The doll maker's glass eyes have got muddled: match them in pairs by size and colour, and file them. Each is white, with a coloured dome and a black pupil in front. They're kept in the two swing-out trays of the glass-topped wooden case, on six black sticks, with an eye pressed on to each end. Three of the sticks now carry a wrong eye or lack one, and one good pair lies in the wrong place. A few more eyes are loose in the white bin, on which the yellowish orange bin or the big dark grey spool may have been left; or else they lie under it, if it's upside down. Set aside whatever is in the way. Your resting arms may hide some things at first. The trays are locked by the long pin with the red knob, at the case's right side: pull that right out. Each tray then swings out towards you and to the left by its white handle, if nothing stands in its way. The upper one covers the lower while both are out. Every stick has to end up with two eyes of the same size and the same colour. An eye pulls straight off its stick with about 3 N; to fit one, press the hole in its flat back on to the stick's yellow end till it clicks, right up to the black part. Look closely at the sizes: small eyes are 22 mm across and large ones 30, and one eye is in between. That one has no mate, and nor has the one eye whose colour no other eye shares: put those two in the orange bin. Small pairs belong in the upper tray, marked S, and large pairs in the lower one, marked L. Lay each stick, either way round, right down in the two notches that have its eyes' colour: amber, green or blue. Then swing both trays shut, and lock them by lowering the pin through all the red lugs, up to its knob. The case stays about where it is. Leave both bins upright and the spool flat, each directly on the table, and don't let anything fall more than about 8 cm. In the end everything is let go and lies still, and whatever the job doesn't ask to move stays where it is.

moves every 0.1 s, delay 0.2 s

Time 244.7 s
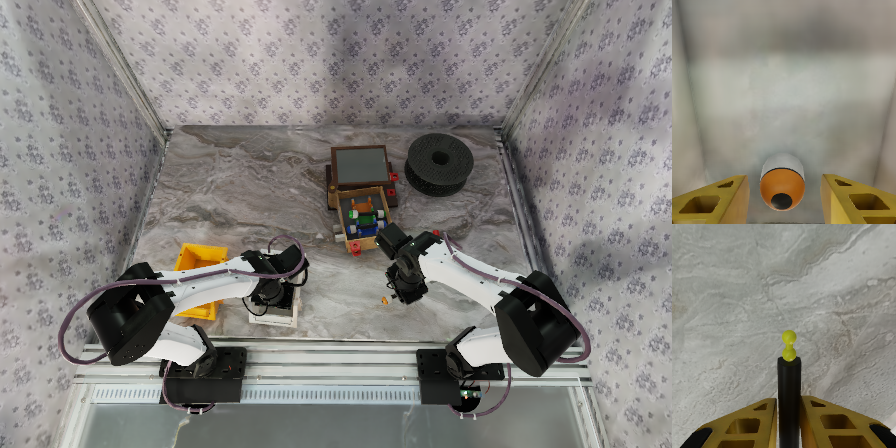C561 R538724326500600500545500411010 L459732324498600510599503488033

L498505499
L498504500
L498504500
L499503500
L499503499
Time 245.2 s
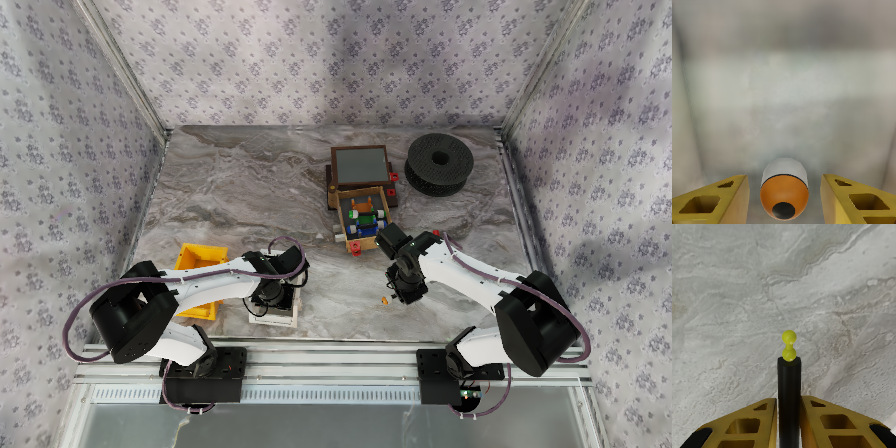C561 R538724326500600500545500411010 L459733324498600510599503488033

L499502499
hold
hold
hold
R491498509506494499491 L500500500500500500480
